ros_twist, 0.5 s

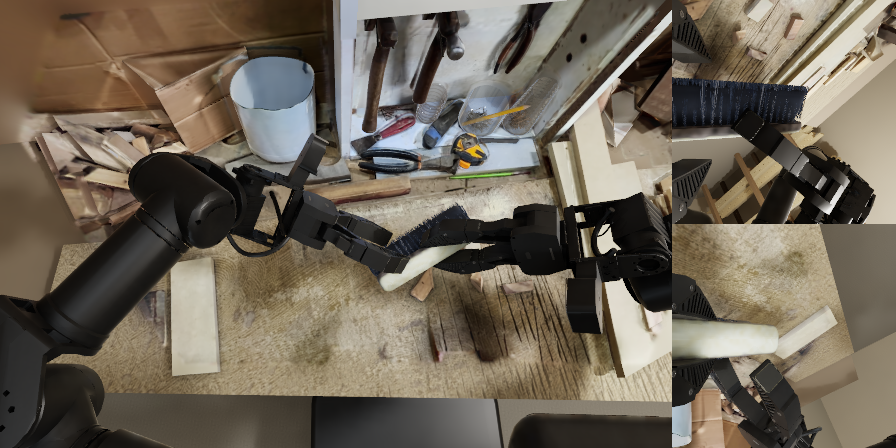R 342 61 289, 8 81 -59, 47 49 73, 34. L 339 113 282, -22 -90 -39, -66 -15 73, 88. Camera 159 202 864, 36 1 -93, 2 -100 -1

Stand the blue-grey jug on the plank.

right_twist: {linear: {x: 0.018, y: -0.094, z: -0.084}, angular: {x: 0.19, y: -0.07, z: -0.46}}
right_gripper: {position: 0.000}
left_twist: {linear: {x: 0.162, y: 0.190, z: -0.007}, angular: {x: 0.38, y: -0.17, z: 0.88}}
left_gripper: {position: 0.074}
